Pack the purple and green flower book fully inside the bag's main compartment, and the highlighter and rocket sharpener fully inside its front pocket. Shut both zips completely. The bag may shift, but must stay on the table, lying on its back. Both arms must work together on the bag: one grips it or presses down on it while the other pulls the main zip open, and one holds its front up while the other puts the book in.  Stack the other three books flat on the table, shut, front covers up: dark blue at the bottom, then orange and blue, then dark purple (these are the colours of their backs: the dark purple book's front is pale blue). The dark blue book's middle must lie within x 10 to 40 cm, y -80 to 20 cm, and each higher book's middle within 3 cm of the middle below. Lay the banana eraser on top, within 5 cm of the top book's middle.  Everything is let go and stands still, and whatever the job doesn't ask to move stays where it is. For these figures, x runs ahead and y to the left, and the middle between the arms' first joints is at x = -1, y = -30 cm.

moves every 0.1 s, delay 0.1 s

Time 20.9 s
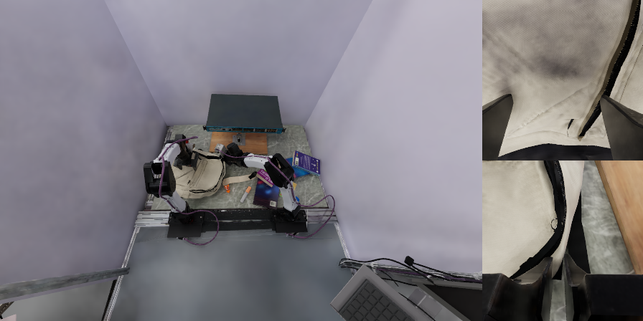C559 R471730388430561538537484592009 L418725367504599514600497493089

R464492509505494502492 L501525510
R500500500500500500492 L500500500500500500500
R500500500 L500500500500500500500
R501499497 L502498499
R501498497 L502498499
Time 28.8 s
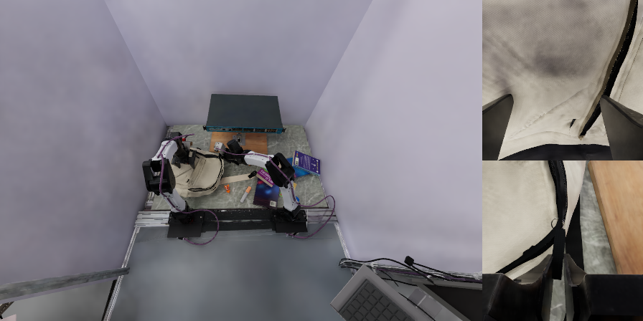C559 R471726389429560535529480594009 L415724370507599514600494493089

R461489508503498505492 L496516502
R457487506503498507492 L496516503
R458487504502497507492 L496516502
R460488503502497507492 L496516502
R460489500502497508492 L498516501
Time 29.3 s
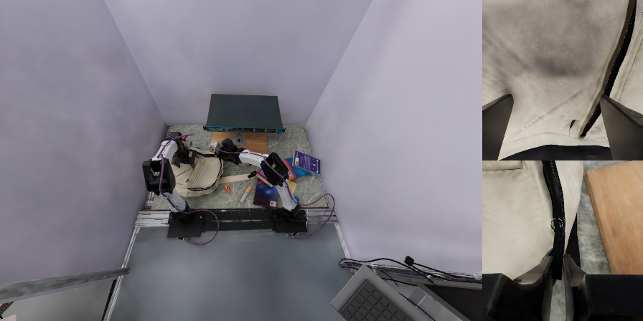C559 R465727393431562537531479593009 L414724371506599515600495493089

R464490497502496508492 L499516499
R465492495501496508492 L501516497
R465492494501496508492 L502516496
R463493494501496508492 L502516496
R463493493501496508492 L503516495
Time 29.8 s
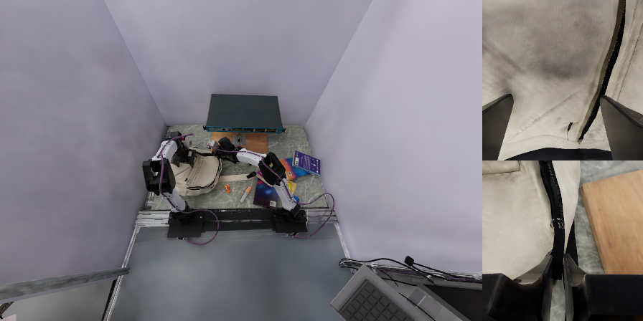C559 R461726395432562538531477592009 L413724372504599517600497493089

R461493493500496508492 L504515494498501498500
R462492492501495509492 L504514494498501497500
R463492491501495509492 L505513494498501497500
R465492490501495510492 L507512493497501496500
R466492490501495510492 L507512493497501496500
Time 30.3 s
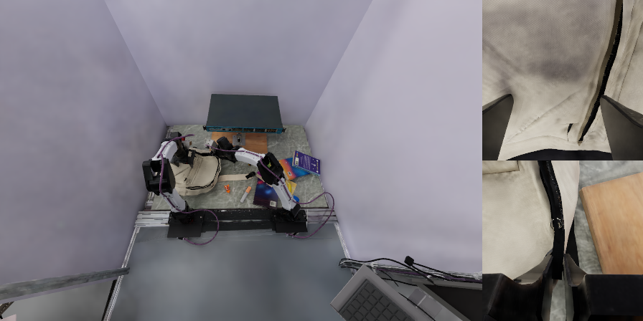C559 R460727396433564538531477592009 L412725372502598518600499493089

R466491490501495510492 L507512493497501496500
R466491490501495510492 L507512493497501496500
R466492490501495510492 L507512493497501496500
R466492490501495510492 L507512493497501496500
R466492490501495510492 L507512493497501496500
R466486490501495510492 L507512493497501496500
R467480489501495510492 L507512493497501496500
R467475489501495510492 L507512493497501496500
R468470488501495511492 L507512493497501496500
R468466488501495511492 L507512493497501496500
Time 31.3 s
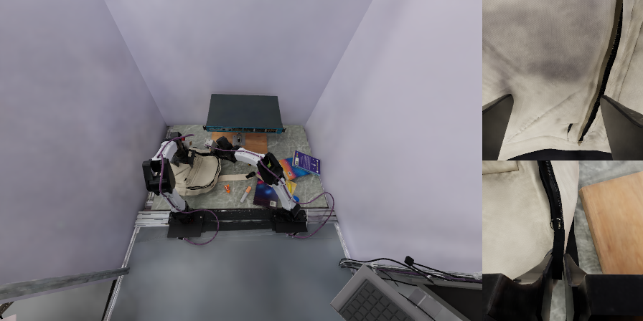C559 R460726396434564539532477592009 L412725372502598518600499493089

R470463487501494511492 L507512493497501496500
R470464487502493511492 L507512493497501496500
R470466487502493511492 L507512493497501496500
R471467488502492511492 L507512493497501496500
R471467488502492511492 L507512493497501496500
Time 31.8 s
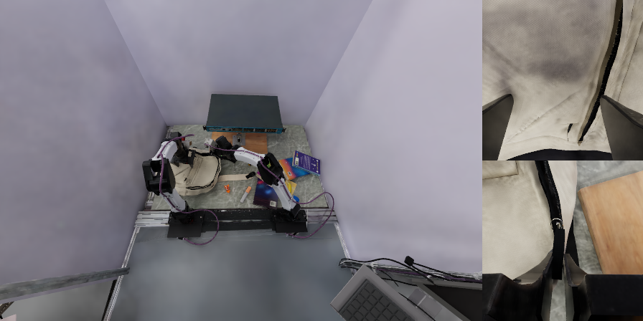C559 R459725396435565539533478592009 L412725372502598518600499493089

R470467488502492511492 L507512493497501496500
R470468488502492511492 L507512493497501496500
R472469488502492511492 L507512493497501496500
R475476488502493510492 L507512493497501496500
R478478490502493509492 L507513493497501496500
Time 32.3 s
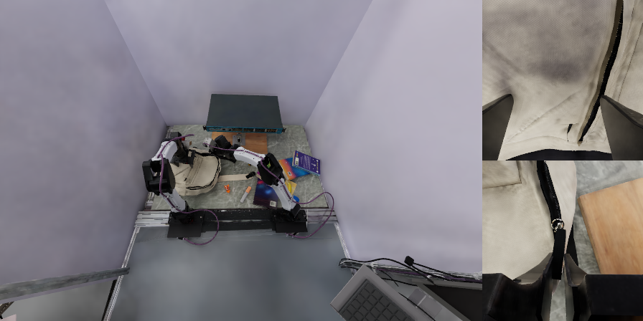C559 R458722395434564539533478592009 L412725372502598518600499493089

R480479492502493509492 L507513494497501496500
R483480494502494508492 L507514495498501496500
R487481498502496508492 L507514497498501496500
R490482501503497507492 L507514498499501495500
R493483503503499505492 L507515499499501495500
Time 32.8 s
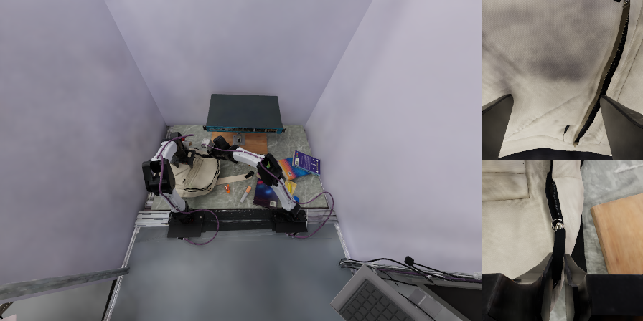C559 R454721392430562535530481593009 L412724371501599516600500493089

R495485504503499504492 L508515500499501495500
R496486504503500504492 L508515500499501495500
R496488503503500503492 L508515500499501495500
R499491503 L508515500499501495500
R500493503 L508515500499501495500
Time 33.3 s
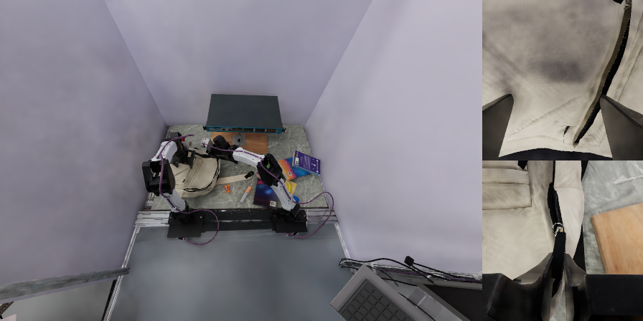C559 R452719392427559534529481594009 L412724371501599516600500493089

R501493503 L508515500499501495500
R507495501 L513513499499501495500
R513497499 L518511499499501495500
R520499497 L522509499499501495500
R526501495 L525508499499501494500
R524503498 L528507499499501494500
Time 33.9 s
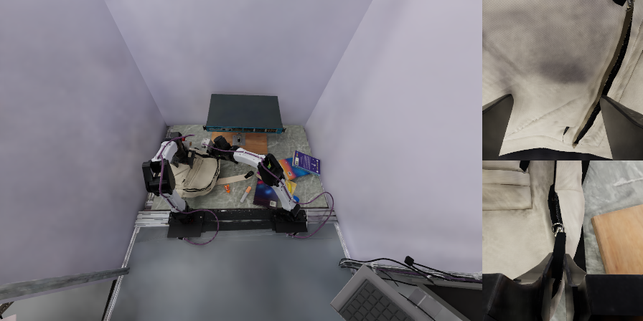C559 R453718391426558534528481594009 L412724370500599515600501493089

R519503503501504498492 L530505501500501493500
R516505508501505498492 L528505503501500492500
R517507509501505497492 L526506502501500491500
R517508509501505497492 L523491502501499490500
R517508509501505497492 L521477502501499490500
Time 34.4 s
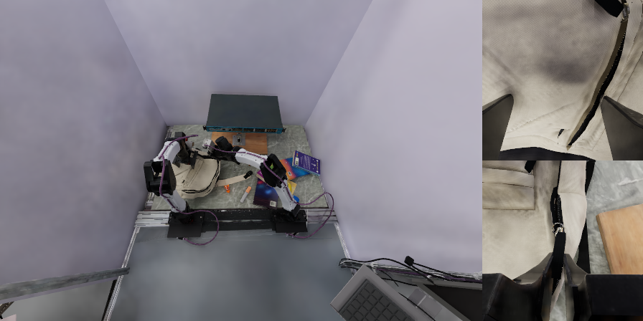C559 R454717388424556533527481595009 L415723370497599514600504491089

R516508509501505497492 L521464495503499491467
R515513509500505496492 L519458488506498492467
R515521509498505494492 L517464483505498493476
R514523508497504493492 L515465473508500496500
R513523505496502492492 L512467466509502501500
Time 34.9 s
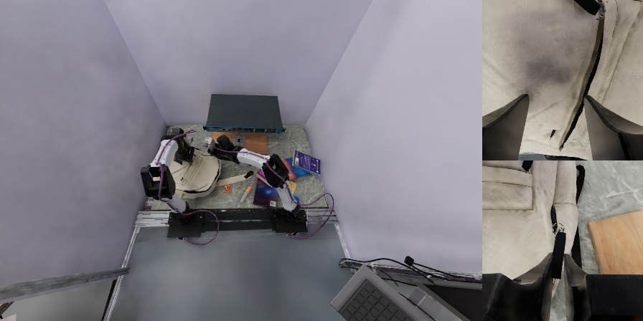C559 R454711389421550535528478593009 L418712369502598521600500492056

R512522502496501492492 L509472467509502504500
R512518503496500492492 L510476466511506508500
R511514503496498492492 L509484468512509512500
R510510504496497492492 L511492466512512515500
R509506504496497493492 L512490468514514516500
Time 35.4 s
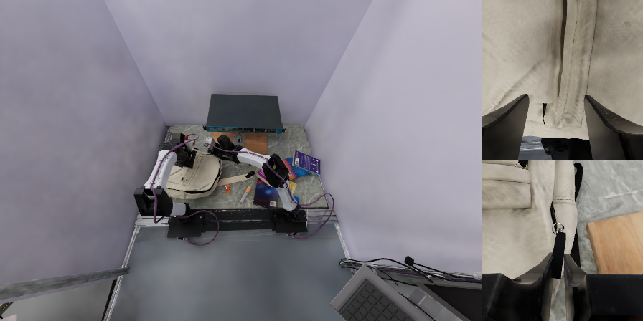C559 R454710389421550534527478594009 L424703358500594534598506483056

R508508503497498493492 L510490471515515516500
R509514502496499493492 L509491473516514517500
R511520500496500491492 L505491476517513518500
R511521500495500491492 L505490478518513519500
R511521500495501491492 L503491480518511519500
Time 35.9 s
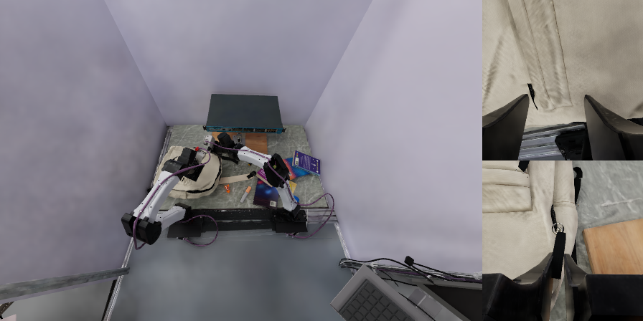C559 R453707390419549533525477594009 L433700345497587549588525460056

R511521501495501491492 L501494480518509519500
R511520501495501492492 L498497481517507520500
R510521501495501493492 L495499482517505520500
R508522500496501494492 L494500485518504520500
R506521499496501495492 L493501486519504520500
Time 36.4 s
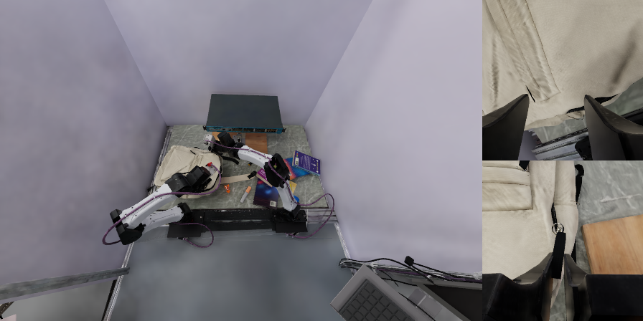C559 R455707391421552532524478595009 L441700335497577564568548445056

R502518498497500496492 L492502488520504520500
R500515498498500497492 L493502491520505520500
R500513498498500498492 L493503493521505520500
R499508498 L494502494522506519500
R498503497 L493497500519503512500
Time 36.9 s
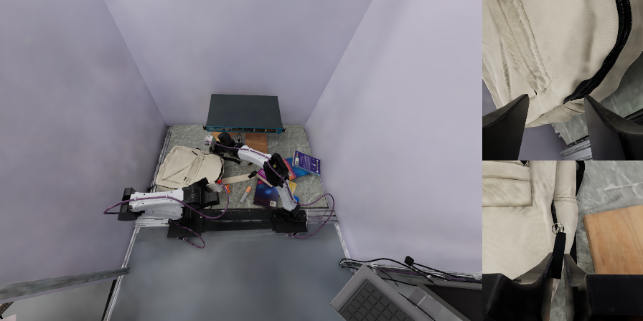C559 R457711391423555532524479595009 L445704327493566575543570443056

R498500497 L494496501518503510500
R499500498 L495494503517504508500
L497495501516506509500
L497494503514506507500
L496493505513505506500
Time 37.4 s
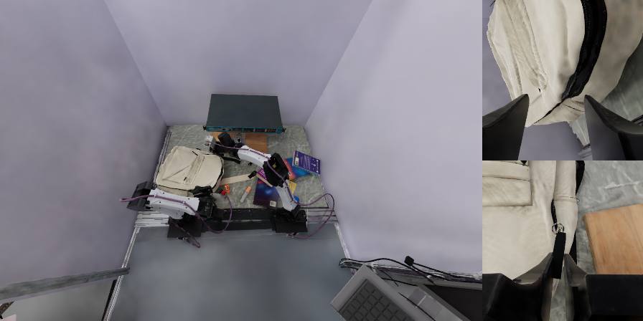C559 R457711391423556532524479595009 L446708323489556582526581448056

L497492505512505505500
L499492504513507507500
L500493503513508508500
L500493503513508508500
L498491505511506506500
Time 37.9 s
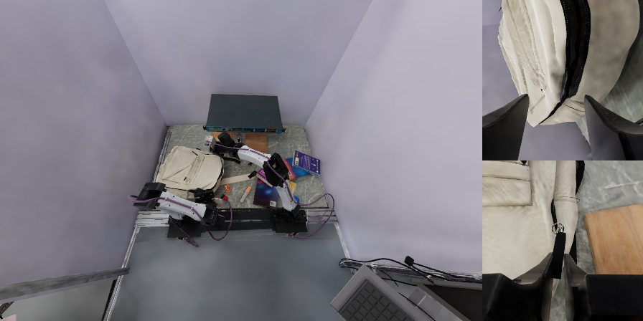C559 R457711391423556532524479595009 L447710322489550586517586452056

L498490507510505504500
L497488509508504502500
L497488509508504502500
L497488509508504502500
L497488509508504502500
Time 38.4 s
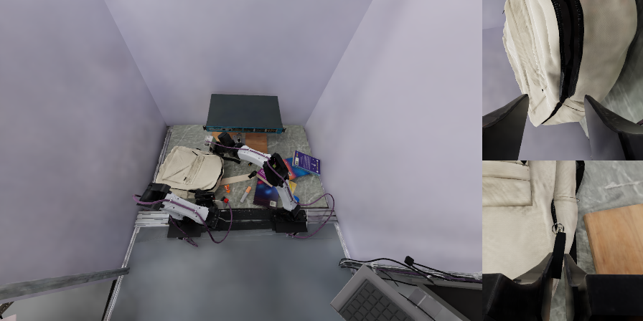C559 R457711391423556532524479595009 L447710321489548587514587453056

L497489508507503501500
L499491506505503500500
L500494503503502500500
L501497502
hold
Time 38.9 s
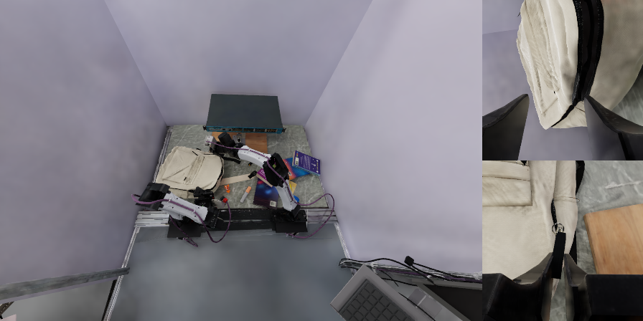C559 R457712391423556532524479595009 L447707323491542590512590459056

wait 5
L500502499
L500502499
L500502499
hold
hold
hold
hold
L498510497501501502500
L497519496502502505500
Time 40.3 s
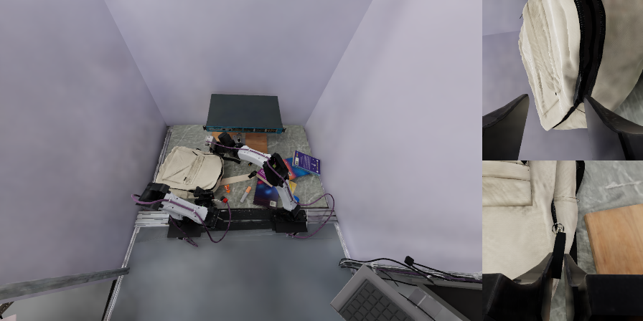C559 R457712391423556531524479595009 L447707323492542591511591459056

L497523501503501506500
L500523506502498502500
L504516514502495498500
L507509520502495497500
L510504523503498497500
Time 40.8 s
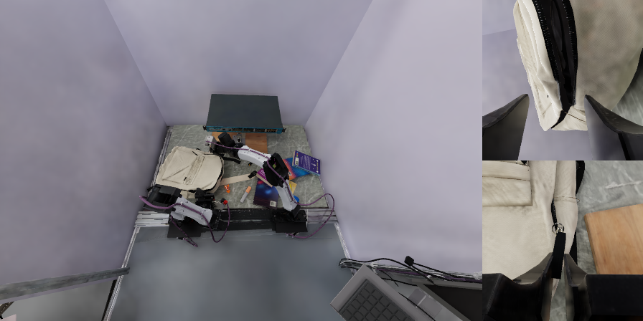C559 R457712391423556531524479595009 L445714325486539591504592461056

L511501522503501498500
L512499520503502498500
L511496514503503498500
L511496513504502499500
L509496512504502499500
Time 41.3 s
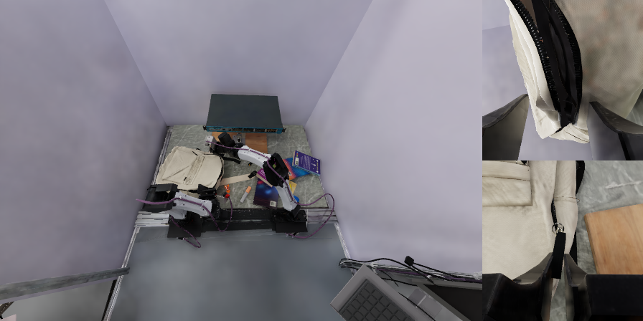C559 R457712391423556531524479595009 L446716331483539590506592461056

L507496513504501499500
L507496513504501498500
L507495513504501498500
L507494511504501497500
L506494508504501498500
